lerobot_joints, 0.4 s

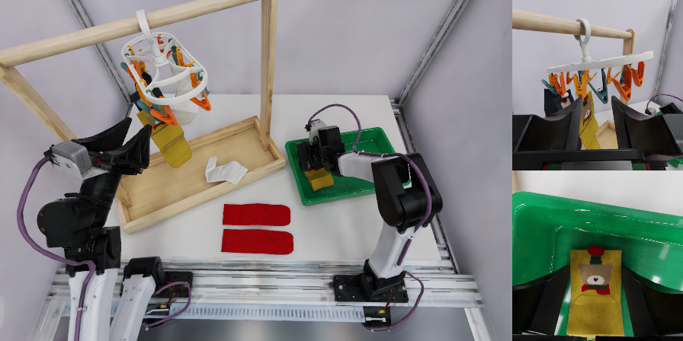R joints 16 109 58 5 -2 -3, 432 -170 21, 66 24 -72, 35 -94 0, 73. L joints 6 27 40 18 24 -14, 224 255 453, 81 -32 49, -37 -93 0, 39. Camera -121 8 864, 51 2 -86, 2 -100 -1
{"right_j1.pos": 16.5, "right_j2.pos": 109.5, "right_j3.pos": 58.0, "right_j4.pos": 4.9, "right_j5.pos": -2.2, "right_j6.pos": -2.9, "right_grip.pos": 84, "left_j1.pos": 5.5, "left_j2.pos": 27.3, "left_j3.pos": 40.3, "left_j4.pos": 18.4, "left_j5.pos": 24.3, "left_j6.pos": -13.7, "left_grip.pos": 45}

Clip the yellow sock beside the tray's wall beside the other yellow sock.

{"right_j1.pos": 16.5, "right_j2.pos": 107.0, "right_j3.pos": 60.6, "right_j4.pos": -0.5, "right_j5.pos": -2.0, "right_j6.pos": -3.0, "right_grip.pos": 79, "left_j1.pos": 5.5, "left_j2.pos": 27.3, "left_j3.pos": 40.3, "left_j4.pos": 18.4, "left_j5.pos": 24.3, "left_j6.pos": -13.7, "left_grip.pos": 45}
